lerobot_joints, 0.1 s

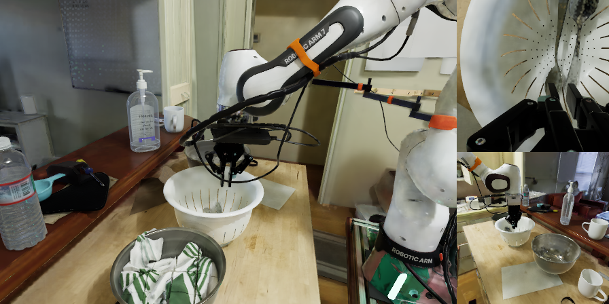R joints 2 -10 2 -143 5 136 59, 461 41 156, 3 7 -100, 86 50 6, 17. Camera 221 636 511, 34 -86 -38, -92 -39 5
{"j1.pos": 1.8, "j2.pos": -9.9, "j3.pos": 1.8, "j4.pos": -143.1, "j5.pos": 4.8, "j6.pos": 135.6, "j7.pos": 59.3, "grip.pos": 20}

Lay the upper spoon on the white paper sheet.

{"j1.pos": 3.6, "j2.pos": -5.9, "j3.pos": 1.8, "j4.pos": -145.9, "j5.pos": 9.7, "j6.pos": 142.5, "j7.pos": 54.0, "grip.pos": 20}
